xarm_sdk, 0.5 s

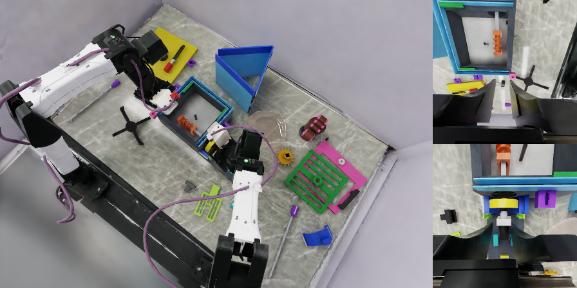R 353 -61 61, 4 68 -73, 100 -7 -1, 45. L 355 187 175, -4 -43 -90, -100 8 0, 35. Camera 201 -149 883, 20 15 -97, 58 -81 0
right.set_servo_cartesian([352.6, -61.0, 61.3, -179.0, -43.3, 85.4])
right.set_gripper_position(445)
left.set_servo_cartesian([355.0, 186.7, 175.4, 179.7, -25.8, -94.6])
left.set_gripper_position(343)

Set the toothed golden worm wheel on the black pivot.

right.set_servo_cartesian([353.9, -83.6, 106.5, -180.5, -43.5, 86.0])
right.set_gripper_position(449)
left.set_servo_cartesian([354.9, 186.5, 175.5, 179.8, -25.8, -94.6])
left.set_gripper_position(338)
